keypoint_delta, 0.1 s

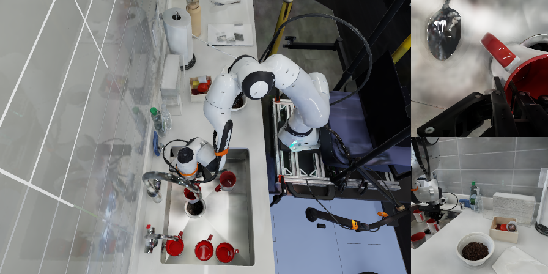R -73 1340 401, 2 100 -6, 29 -6 -95, 7. Camera 1262, 0 89 45, 100 0 0

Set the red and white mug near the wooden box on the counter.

R512472507503499493499500507
